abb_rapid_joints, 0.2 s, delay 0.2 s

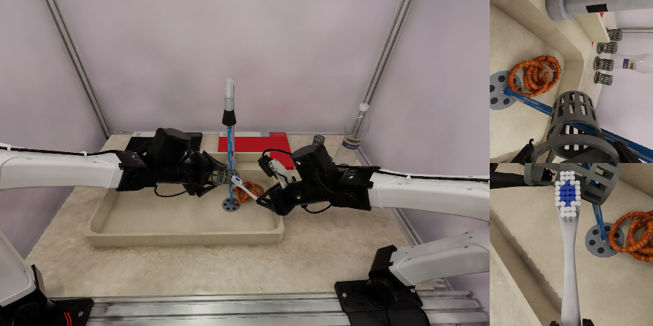R joints 49 65 39 -13 -9 12, 204 -123 147, 38 69 -62, 72 -64 -27, 12. L joints -53 98 65 0 5 -87, 287 -5 163, 44 -72 -54, 28 -47 84, 57. Camera -199 -35 638, 75 -7 -66, -7 -100 2
T_ROB_R: MoveAbsJ [49.1,65.5,38.9,-12.6,-9.3,12.2], vmax, fine, tool0;
T_ROB_R: g_MoveTo 12.4;
T_ROB_L: MoveAbsJ [-52.9,97.8,64.6,0.0,4.5,-86.7], vmax, fine, tool0;
T_ROB_L: g_MoveTo 57.1;

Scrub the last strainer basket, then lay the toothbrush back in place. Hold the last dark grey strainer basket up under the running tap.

T_ROB_R: MoveAbsJ [42.0,54.1,34.1,-27.7,-7.4,4.9], vmax, fine, tool0;
T_ROB_R: g_MoveTo 0.0;
T_ROB_L: MoveAbsJ [-53.1,97.5,64.5,2.3,4.5,-86.9], vmax, fine, tool0;
T_ROB_L: g_MoveTo 16.6;
